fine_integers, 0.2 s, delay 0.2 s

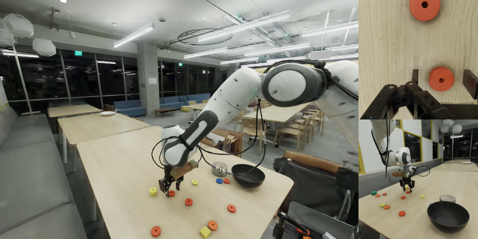R 634 157 19, -3 -1 -100, 3 100 -1, 61. Camera 168 558 547, 70 -68 -24, -70 -72 -1
63428,15733,1867,-545,-31087,166,6051

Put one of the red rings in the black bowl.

64132,15874,1436,-284,-31374,70,6016
